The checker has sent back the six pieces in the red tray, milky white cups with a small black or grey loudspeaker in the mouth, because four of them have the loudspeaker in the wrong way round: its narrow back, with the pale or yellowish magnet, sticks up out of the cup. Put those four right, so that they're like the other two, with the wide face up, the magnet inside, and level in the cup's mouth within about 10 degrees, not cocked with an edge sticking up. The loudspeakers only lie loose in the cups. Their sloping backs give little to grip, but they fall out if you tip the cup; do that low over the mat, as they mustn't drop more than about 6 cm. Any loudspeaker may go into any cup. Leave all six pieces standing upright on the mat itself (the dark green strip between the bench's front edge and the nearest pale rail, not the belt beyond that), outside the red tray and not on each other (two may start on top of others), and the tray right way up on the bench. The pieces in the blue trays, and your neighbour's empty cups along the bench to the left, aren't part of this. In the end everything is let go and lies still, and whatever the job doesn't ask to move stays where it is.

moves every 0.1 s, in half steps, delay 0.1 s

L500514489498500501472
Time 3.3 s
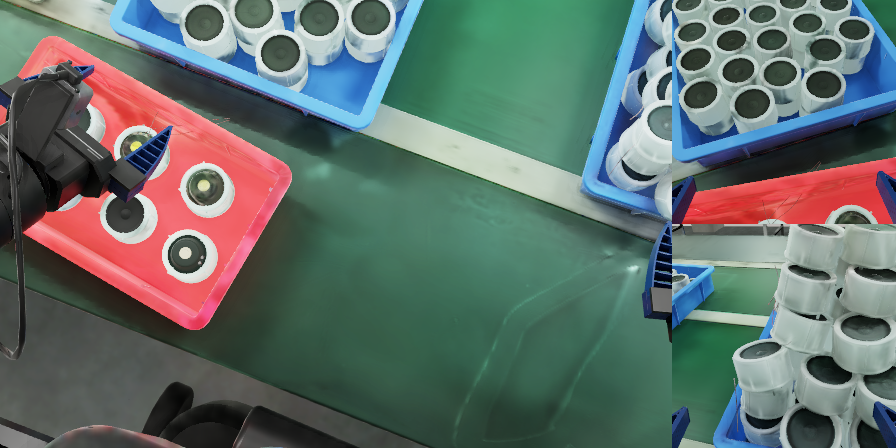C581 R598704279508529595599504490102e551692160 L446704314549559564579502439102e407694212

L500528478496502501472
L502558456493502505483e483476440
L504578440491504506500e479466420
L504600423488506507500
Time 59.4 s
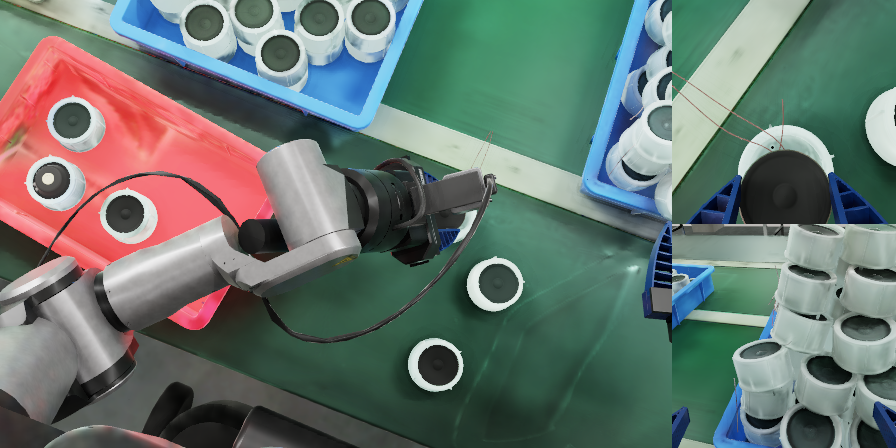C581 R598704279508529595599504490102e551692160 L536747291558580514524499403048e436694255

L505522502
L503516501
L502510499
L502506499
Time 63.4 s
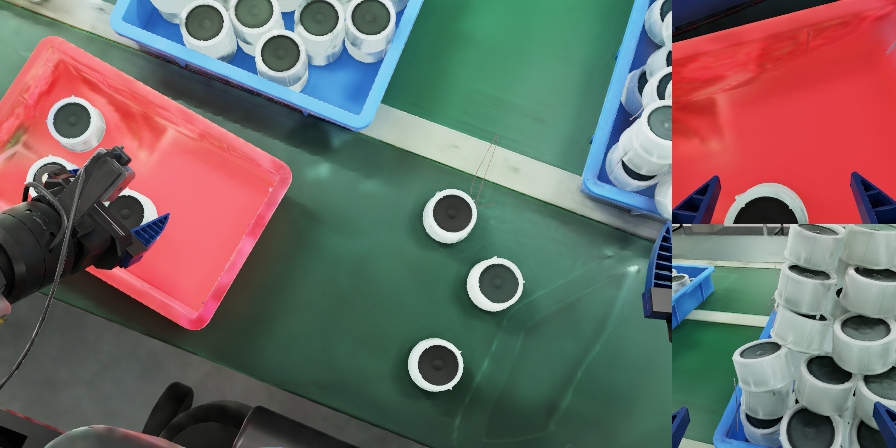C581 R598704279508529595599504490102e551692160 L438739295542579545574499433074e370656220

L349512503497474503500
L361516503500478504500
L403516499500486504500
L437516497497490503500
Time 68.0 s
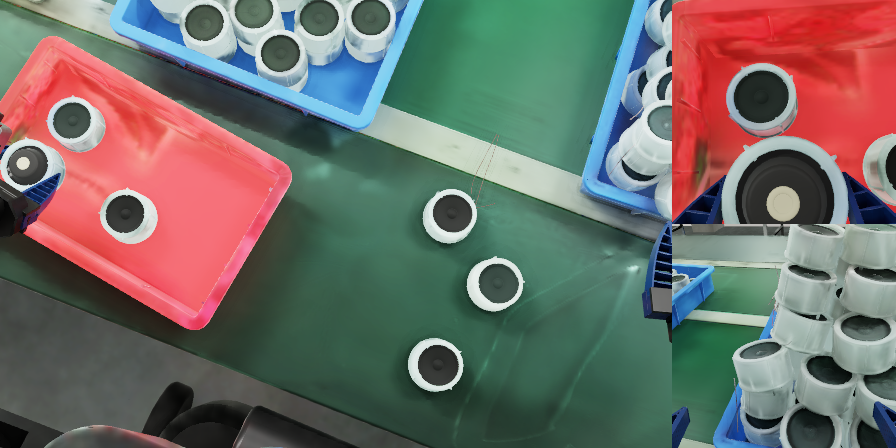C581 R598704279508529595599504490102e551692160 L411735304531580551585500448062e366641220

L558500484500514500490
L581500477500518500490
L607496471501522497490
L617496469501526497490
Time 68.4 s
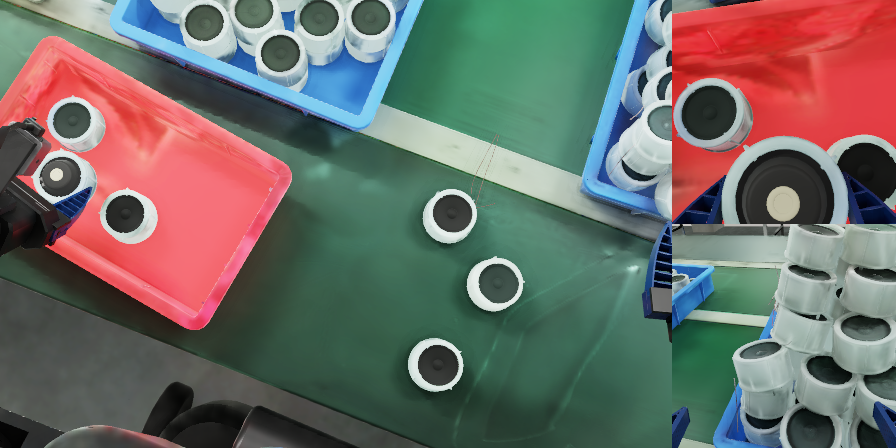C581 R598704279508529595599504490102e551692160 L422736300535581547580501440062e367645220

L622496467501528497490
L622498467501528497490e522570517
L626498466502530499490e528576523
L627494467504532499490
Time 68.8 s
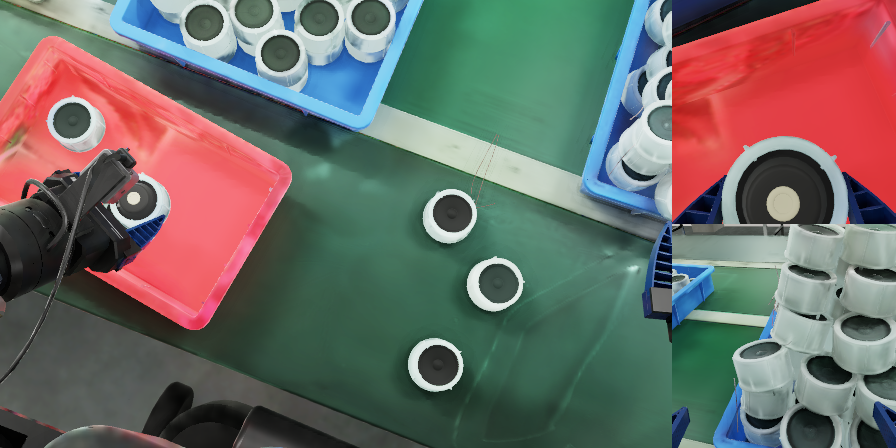C581 R598704279508529595599504490102e551692160 L446736293543581539567501425062e370657224

L627492467515550505490
L626496466524564512490
L626498466535580518490
L628498465543594522490
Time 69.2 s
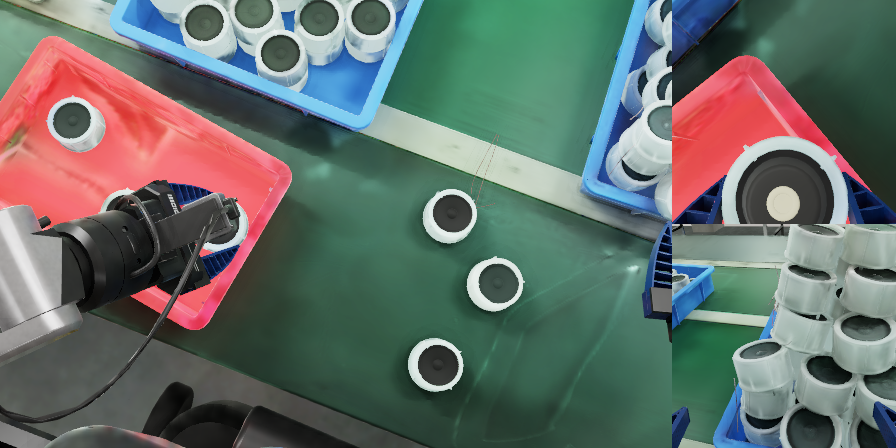C581 R598704279508529595599504490102e551692160 L469736285551581531533515407062e377669235

L625512464549600522490
L624526464550600519490e579548581
L621540463552600516490e588544571
L622546465553598514490
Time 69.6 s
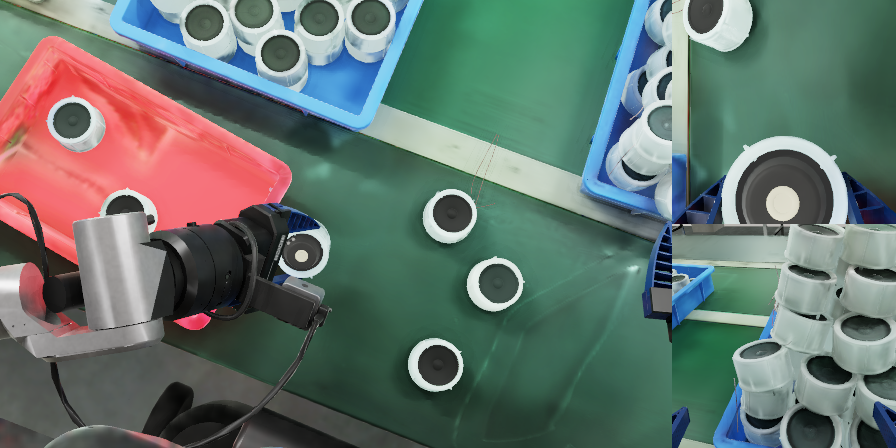C581 R598704279508529595599504490102e551692160 L494740278557580520461547421062e390677252

L608550468553596514490
L600546471554596511490
L574534482556590510490
L554524483555584509490
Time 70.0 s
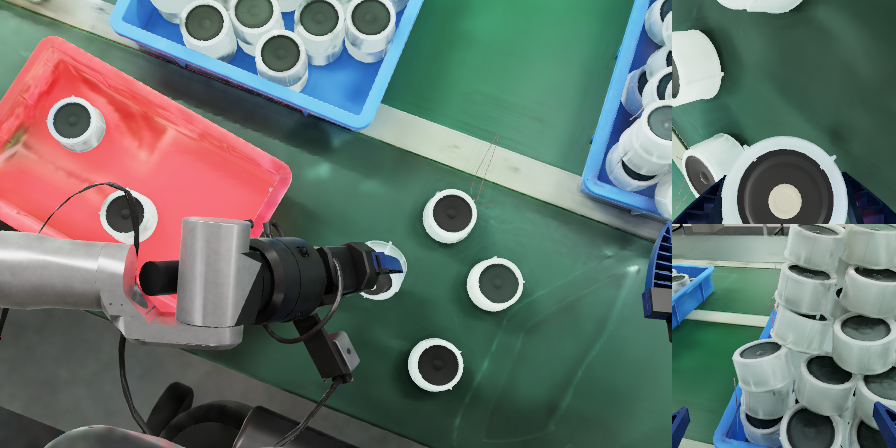C581 R598704279508529595599504490102e551692160 L514750272560579510422561487062e408680267

L528512494555580509490
L511504500554576507490
L502504506556574506490e515468533
L500508504558572505490e515474526
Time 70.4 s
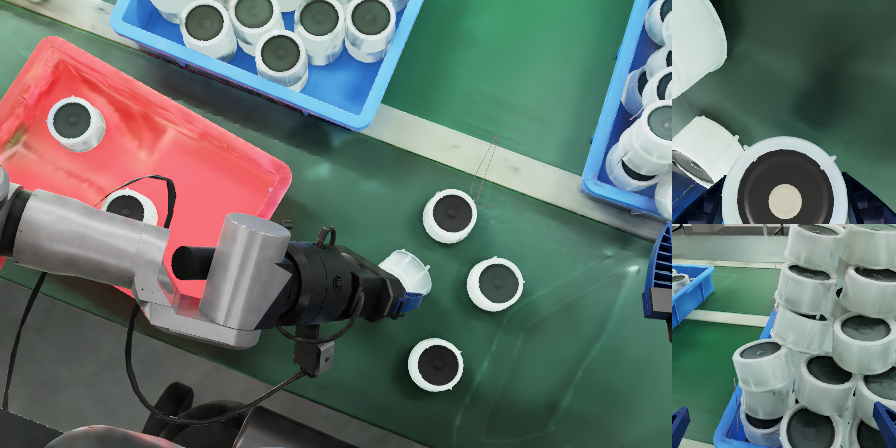C581 R598704279508529595599504490102e551692160 L519752271560579507431548554062e416675276

L501510502557568497490
L499512503557568493490
L494512502551554487490
L499506503544544481490e457530461
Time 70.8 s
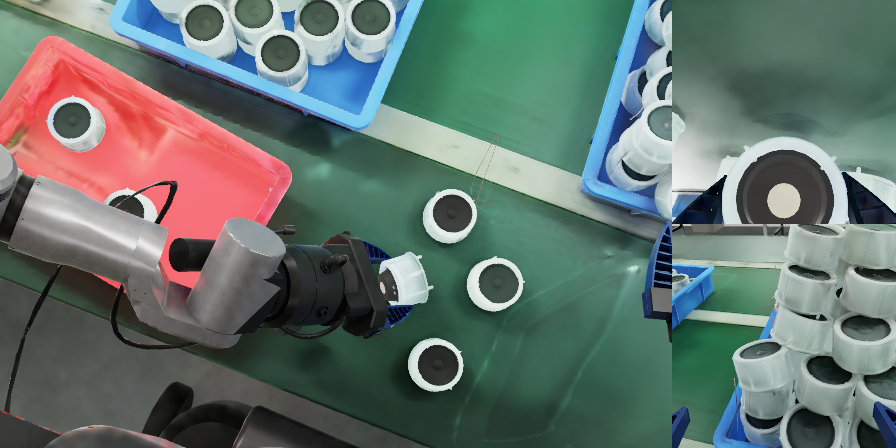C581 R598704279508529595599504490102e551692160 L521753271567574508470518594062e416672278

L493508498531526479490e442554428
L495504504517510478490
L496504501506502483490
L498502501500498489490
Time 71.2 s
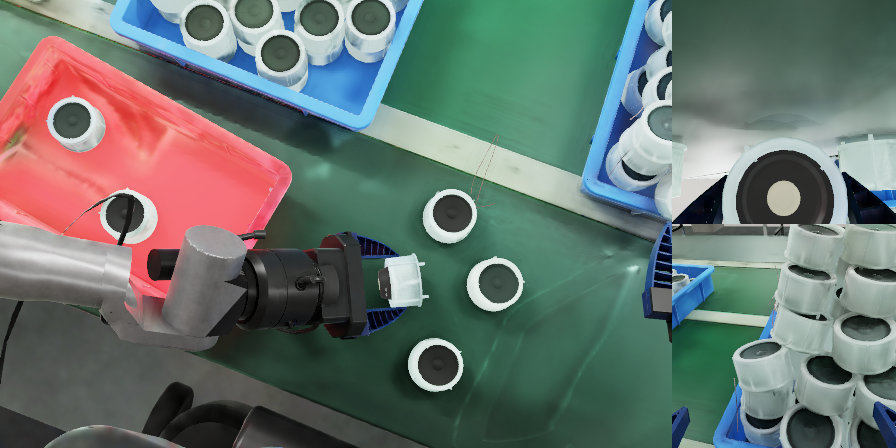C581 R598704279508529595599504490102e551692160 L520753272579561509489500599062e407679268

L500502500
hold
hold
hold
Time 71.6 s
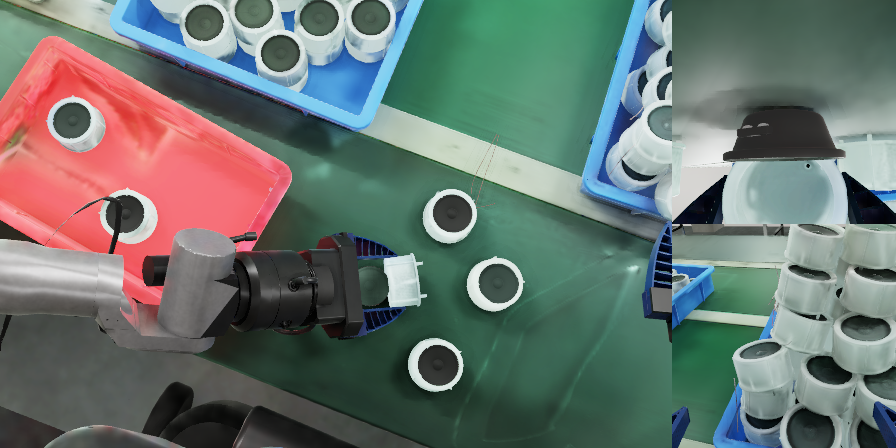C581 R598704279508529595599504490102e551692160 L520754272580559509488501599062e406681264

hold
L505496502494494500490
L510492503485488500490
L519484499460470503490
L524478501438452507490
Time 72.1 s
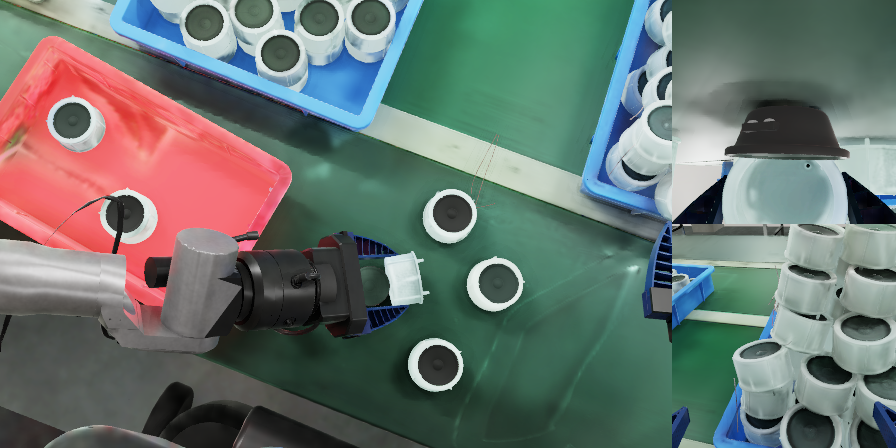C581 R598704279508529595599504490102e551692160 L521754272578562510476515596062e407683263

L530476501426438510490e528530478
L529482504422430514490e539544463
L527490498421422512490
L527492502425420512490
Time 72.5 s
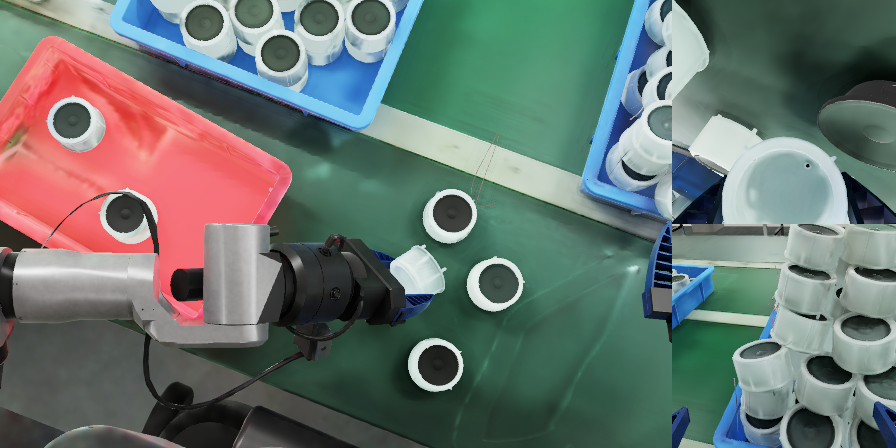C581 R598704279508529595599504490102e551692160 L525751272568573509438551560062e413688260

L523494498427418505490
L518496502432416501490
L506502500434414496490
L504500500435414493490
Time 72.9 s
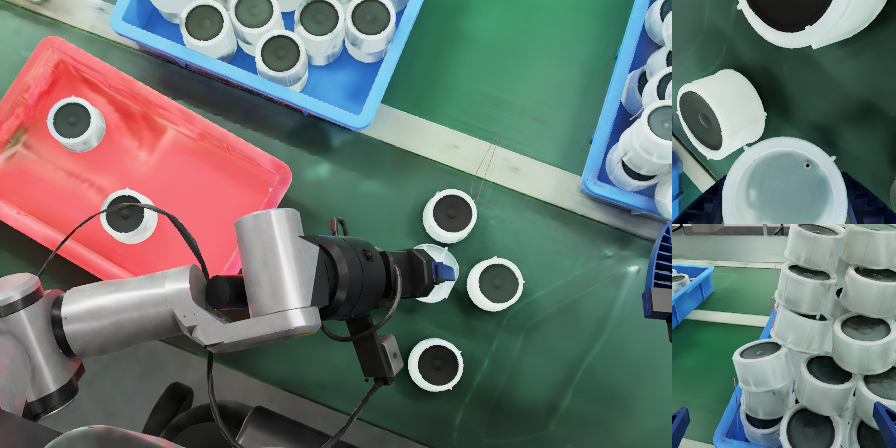C581 R598704279508529595599504490102e551692160 L529751272560579508422561484062e424696249

L500502500435414493490
L500500500434412491490
L497506499434414491490e522508457
L499512498437414493490e518504469
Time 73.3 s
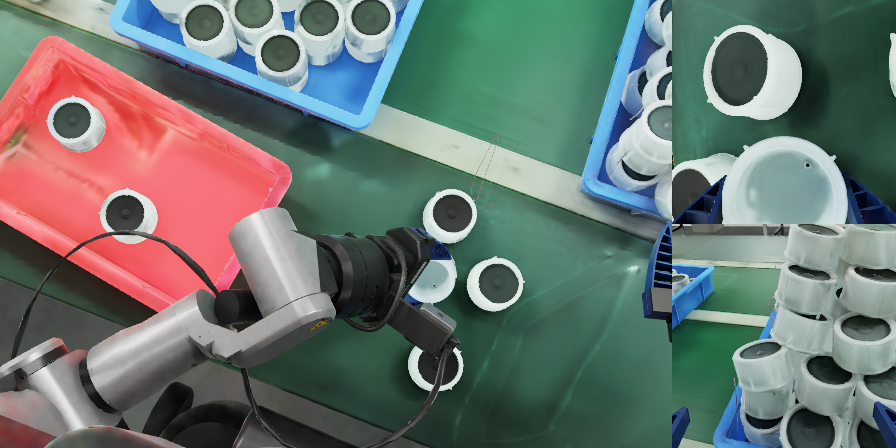C581 R598704279508529595599504490102e551692160 L529751271560580508459539418062e432701234

L500518500447428495490
L501522497452438493490
L497524499468460495490e503500492
L497522499485480500490e487500516
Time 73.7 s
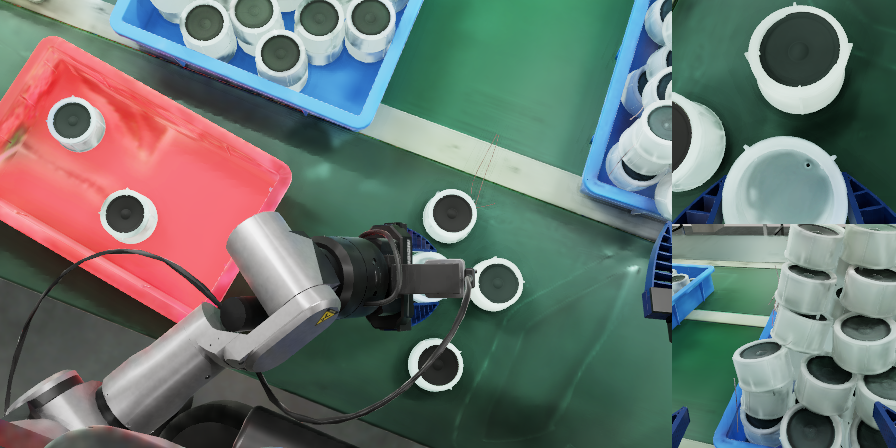C581 R598704279508529595599504490102e551692160 L530754271560580508507505400062e436701228

L498512501496494501490
L504504499
L502502499500500500514e487498522
L501500497500500500513e485498523
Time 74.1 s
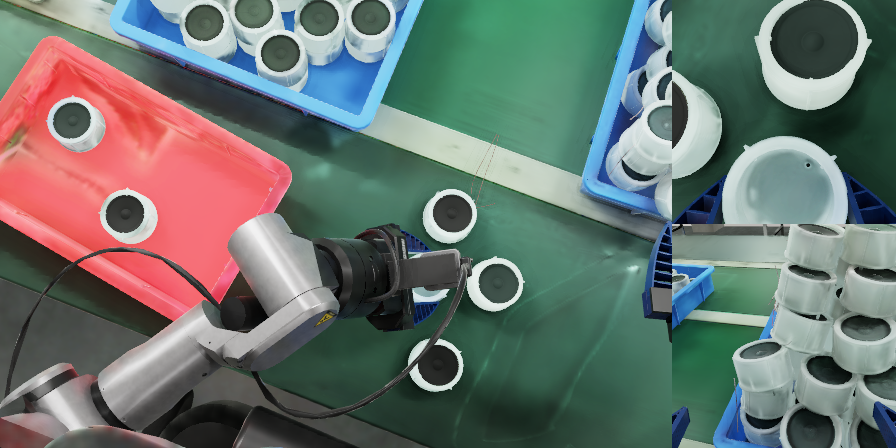C581 R598704279508529595599504490102e551692160 L530756271559580508513500401063e434701229

L500500500500502500510
hold
hold
hold
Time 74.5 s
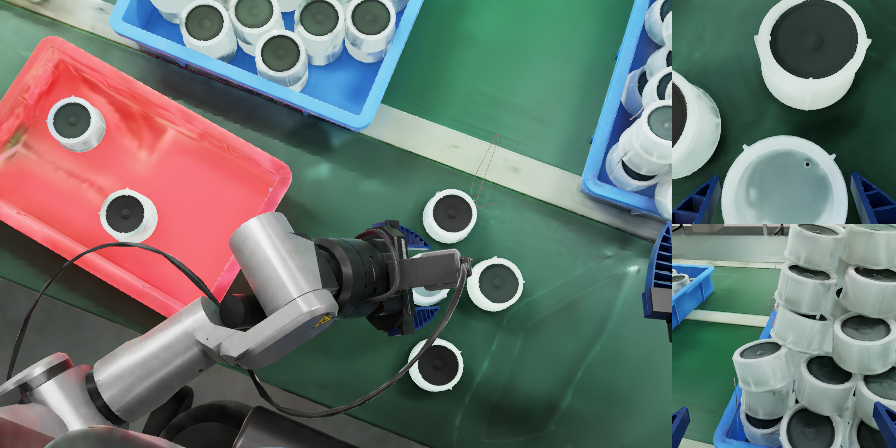C581 R598704279508529595599504490102e551692160 L530756271559580508513500401073e433701231

hold
hold
L490492497
L480484497
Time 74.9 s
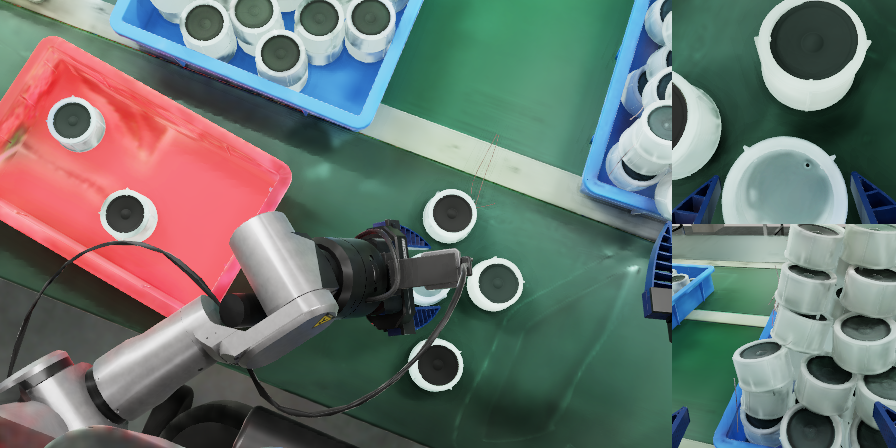C581 R598704279508529595599504490102e551692160 L529756271559580508513500401073e432701232

L452472493
L431464493e419488517
L415466492501500502493e403482516
L412468489503502501493
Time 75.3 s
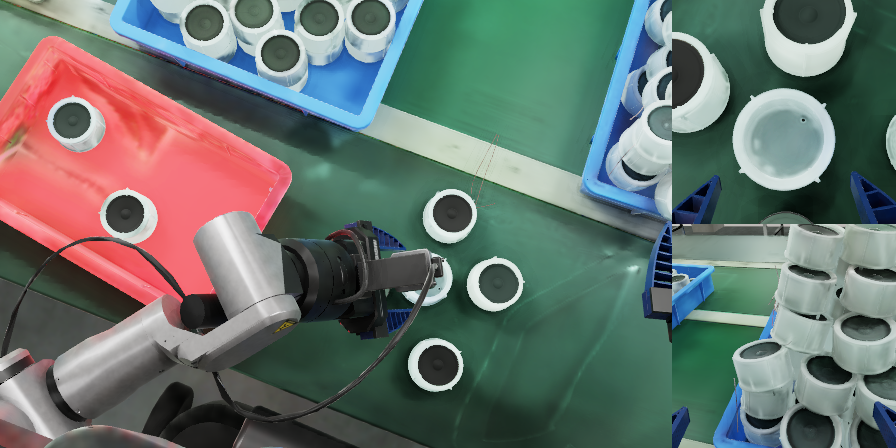C581 R598704279508529595599504490102e551692160 L519750270559580508513500401072e422699232

L420478488500500500495
L429490494
L453496495
L469498497
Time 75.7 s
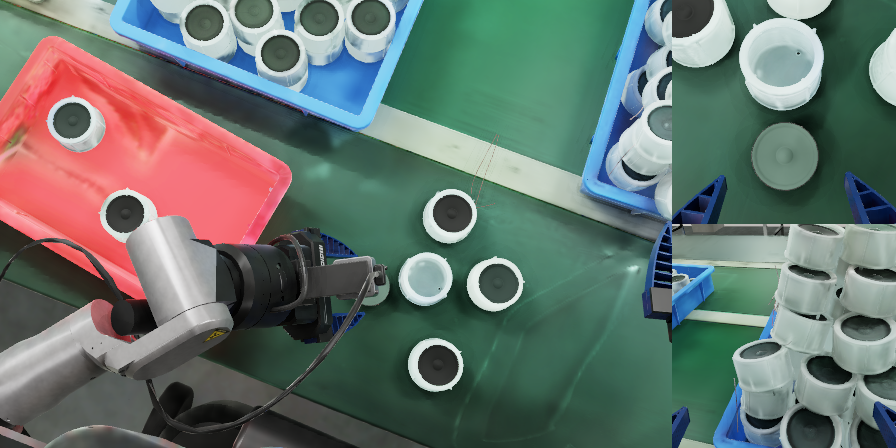C581 R598704279508529595599504490102e551692160 L504746268559580507512500401067e408696231

L487498499
L494498502
hold
hold
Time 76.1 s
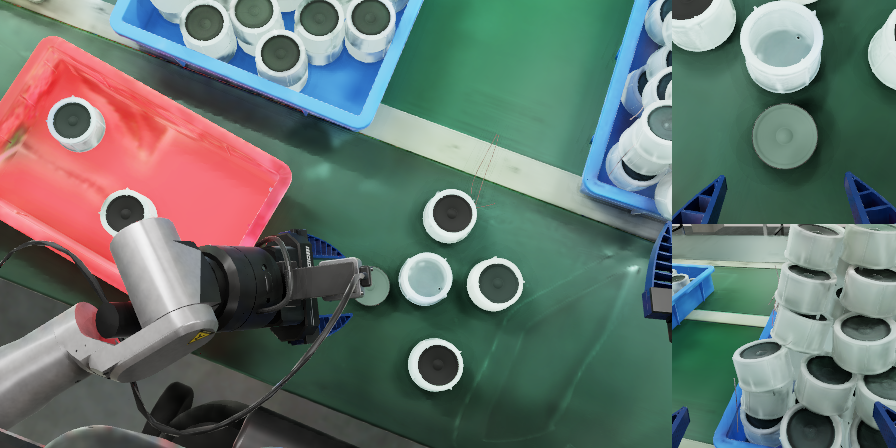C581 R598704279508529595599504490102e551692160 L502746268559580507513500401067e405695230

L509508501
L520520503
L534538504
L541548505
L537544502
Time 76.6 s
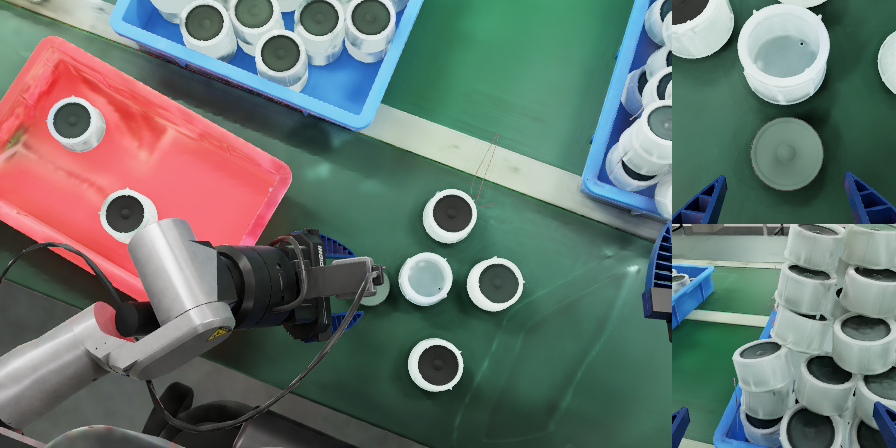C581 R598704279508529595599504490102e551692160 L506752269559580508513500401067e409696230

L531538503
L520524501
L511514500
L504504500500500500468
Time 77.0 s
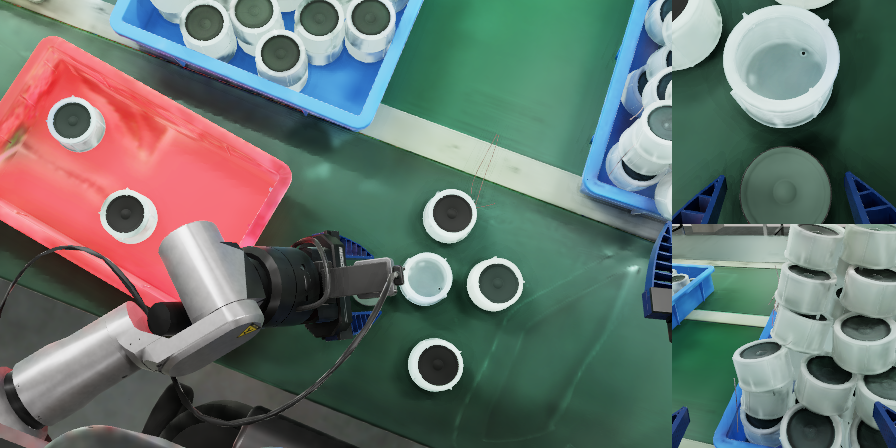C581 R598704279508529595599504490102e551692160 L511758269559580507513500401067e414698231

L503500501500500500468
L502500499500500500481
L502500499500500500488
L502500499500500500488
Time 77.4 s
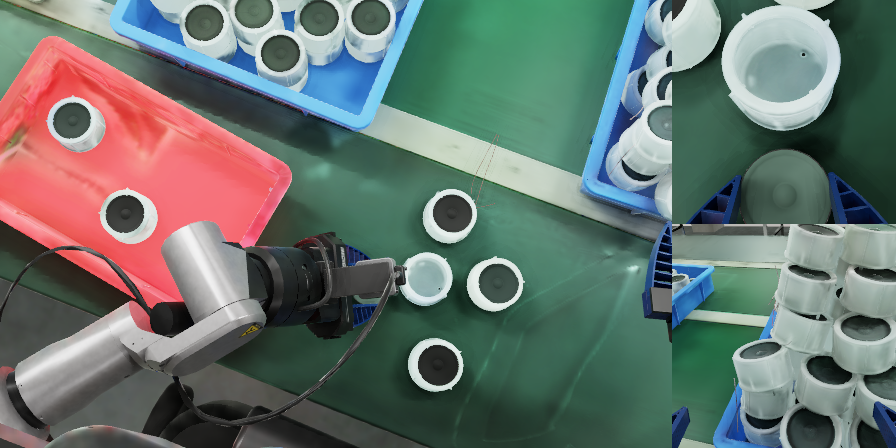C581 R598704279508529595599504490102e551692160 L512758269559580507513500401048e415698231

L500500500500500500488
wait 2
L500488500
L500474500
L506452504
L507440506
L524448508
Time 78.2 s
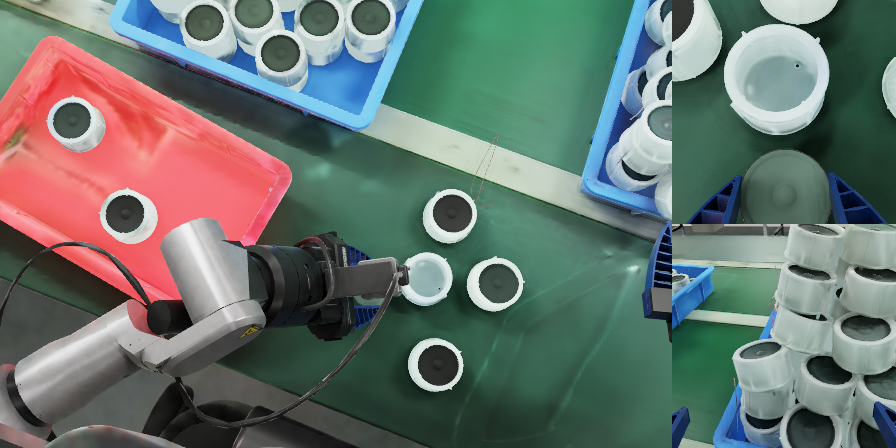C581 R598704279508529595599504490102e551692160 L512752269559581507513499401048e415698232

L540462510
L542478507e523500536
L532492505e512496536
L512500504
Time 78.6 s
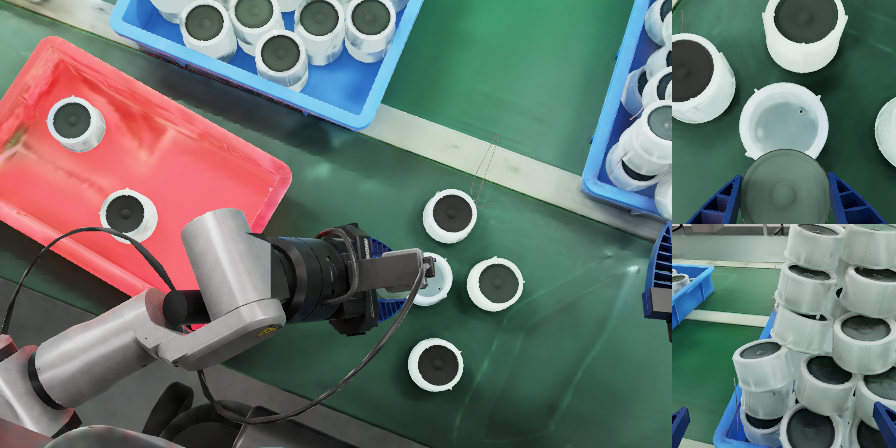C581 R598704279508529595599504490102e551692160 L519746270559580507513499401048e420699236

L504500500
hold
hold
L512500502
L523500504
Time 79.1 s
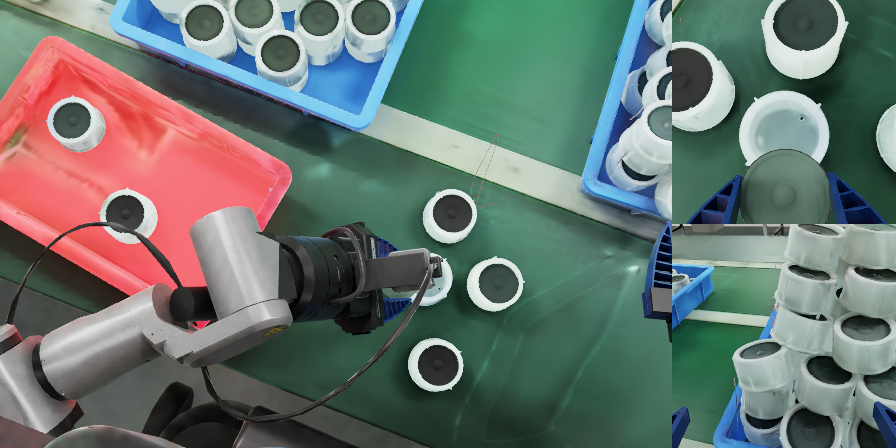C581 R598704279508529595599504490102e551692160 L520746270559580507513500401048e421698239

L540502504
L547508505e532496533
L536514505e518494534
L519520503
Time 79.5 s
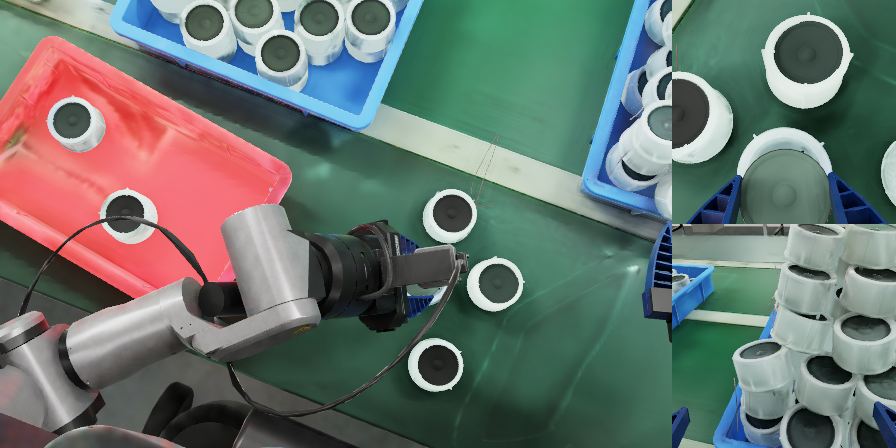C581 R598704279508529595599504490102e551692160 L528747271559580508513500401048e426699242

L506522500
L504518499
L502512499e492496514
L500506500e492494518
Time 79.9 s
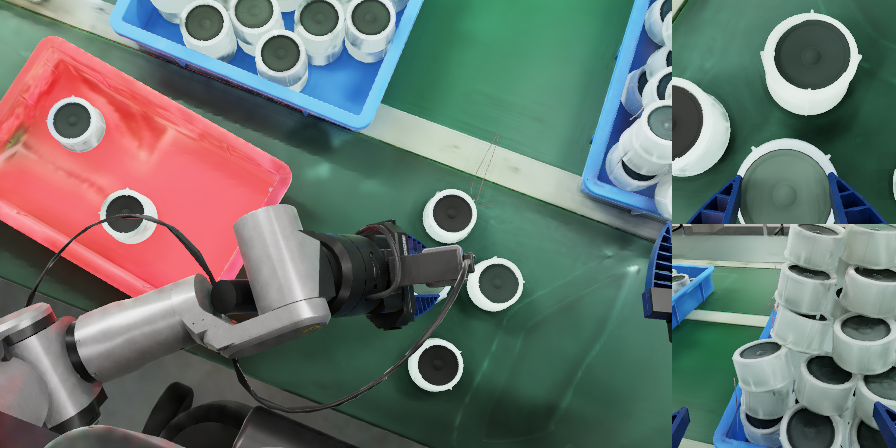C581 R598704279508529595599504490102e551692160 L529751271559580508513500401048e427698244

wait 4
L499502498
L501502497
hold
hold
L499500498500500500514
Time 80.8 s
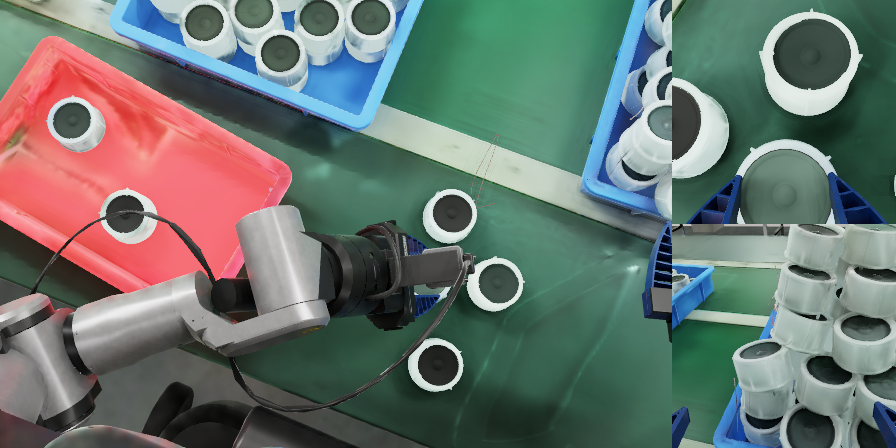C581 R598704279508529595599504490102e551692160 L529751271559580508513500401048e426698246

L499500498500500500513
L500500500500500500510e494496513
Le495494515
L494490500
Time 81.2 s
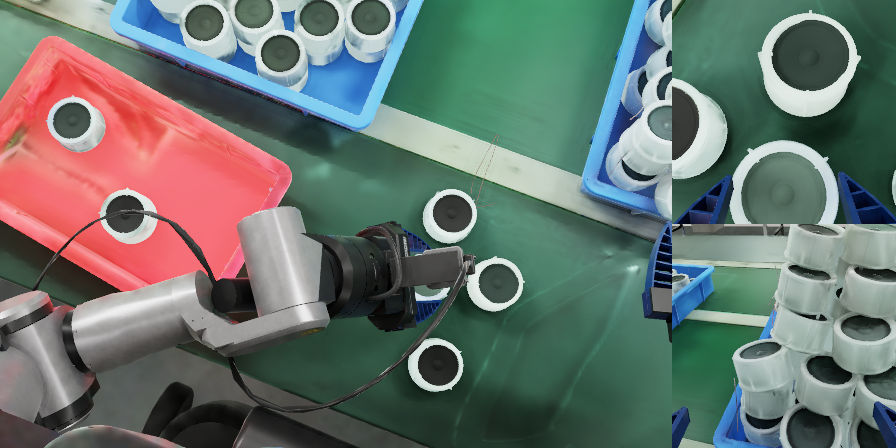C581 R598704279508529595599504490102e551692160 L530751271559580507513500401059e426697246

L489478500
L482456498502500499515
L478442498501500497515
L483450500499500498509
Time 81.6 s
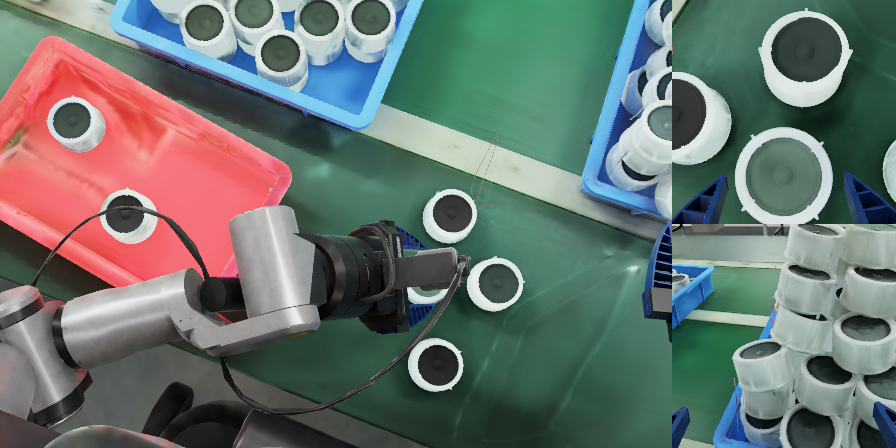C581 R598704279508529595599504490102e551692160 L526746271559581508512500401069e424697248

L487464501
L496478501
L501488502
L503494501
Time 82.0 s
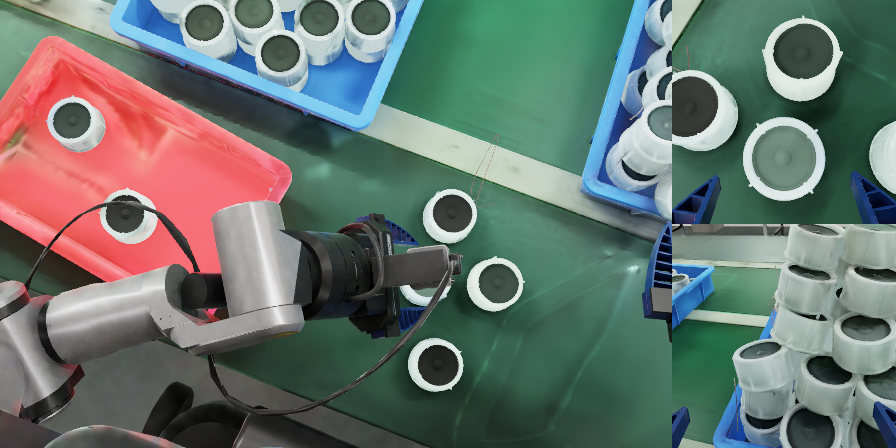C581 R598704279508529595599504490102e551692160 L524741270558581507512500401074e421696249

L503494501
L503494501
L503494501
L503496501
hold
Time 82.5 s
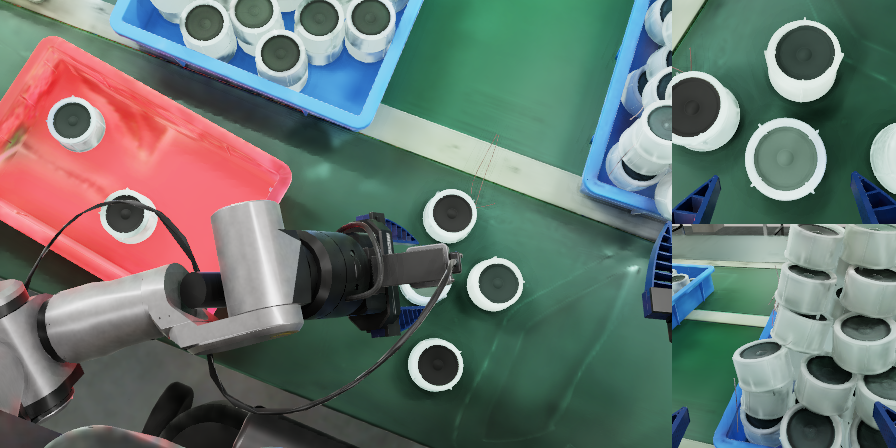C581 R598704279508529595599504490102e551692160 L524740271559581507512500401074e420695249

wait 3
L480500504500494500500
L457500506500490500500
L412504515500482500500
L381502521500474500500
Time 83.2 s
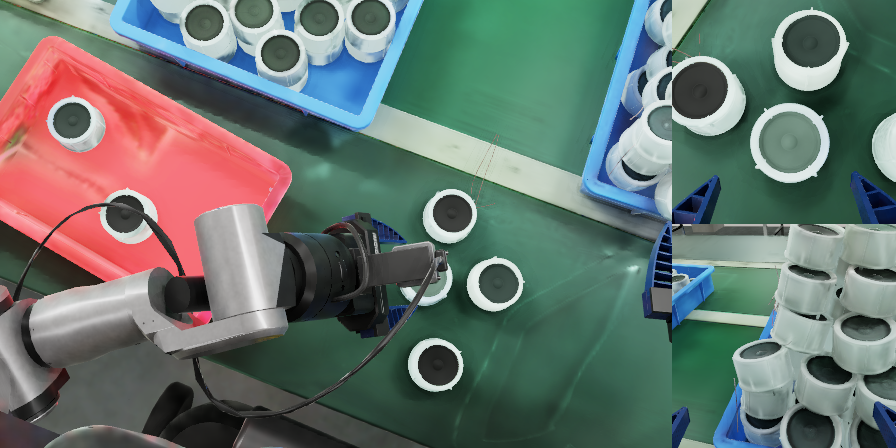C581 R598704279508529595599504490102e551692160 L518740271559580510517500401074e415694246

L354506523501468502500
L347504521501468502500
L342506523499468503500
L342504523499466503500
